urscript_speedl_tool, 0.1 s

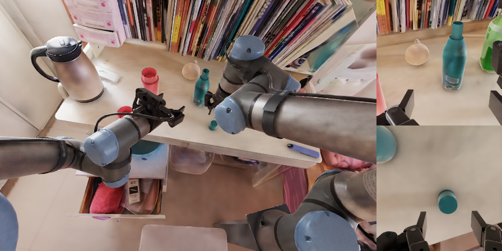R 174 562 382, 0 100 0, 89 0 -46, 55. L -4 494 383, 52 37 77, 83 -1 -55, 88. Camera 655, 9 86 50, 99 -10 0

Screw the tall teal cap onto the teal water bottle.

speedl(in_tool([-0.004, -0.004, 0.004, 0.01, 0.01, -0.12]), a=5) # right
rq_move(93) # right
speedl(in_tool([0.000, 0.000, 0.000, 0.00, 0.00, 0.00]), a=5) # left
rq_move(0) # left
